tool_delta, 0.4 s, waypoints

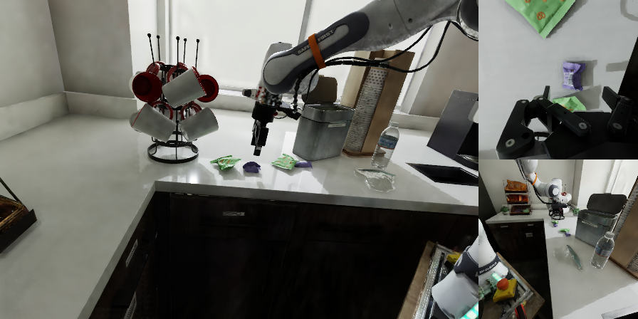R 91 312 775, -9 100 -1, 5 -1 -100, 89. Camera 389, 5 41 91, 99 -11 0

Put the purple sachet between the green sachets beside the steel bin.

R505507563500500497477
